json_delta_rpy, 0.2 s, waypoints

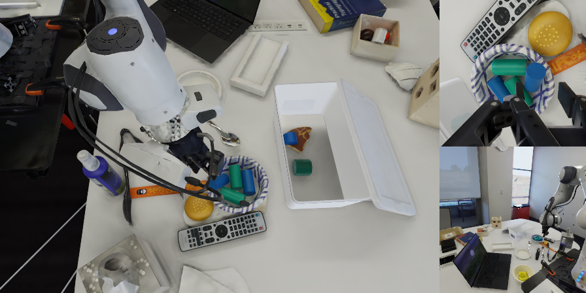R 520 -325 122, 26 -17 -95, -81 50 -31, 43. Camera 537 -553 689, 3 45 -89, 100 -6 0

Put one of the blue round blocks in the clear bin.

{"arm": {"position": {"x": 1.0, "y": -0.7, "z": 0.8}, "rotation": {"roll": 0.2, "pitch": -0.2, "yaw": -0.7}}}
